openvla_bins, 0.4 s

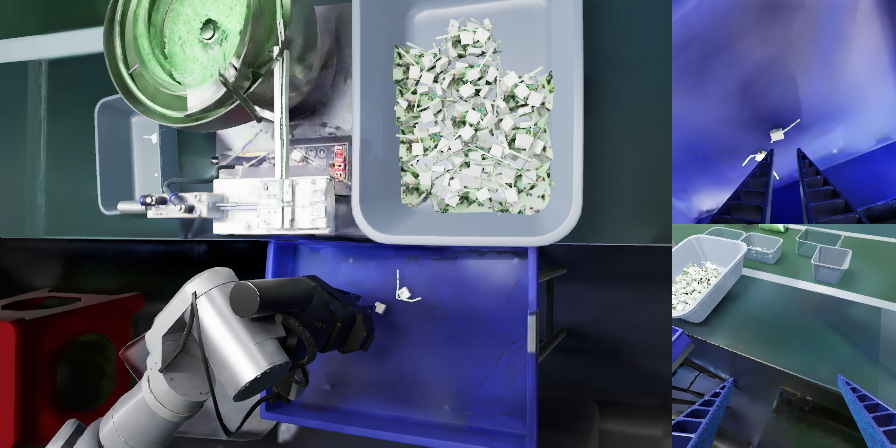R 461 83 509, -4 -72 69, 85 -39 -36, 103. L 35 108 931, 47 5 88, -76 -47 44, 25. Camera 856, -41 -2 -91

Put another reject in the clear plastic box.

128 128 128 128 128 128 255 131 129 127 128 128 128 63
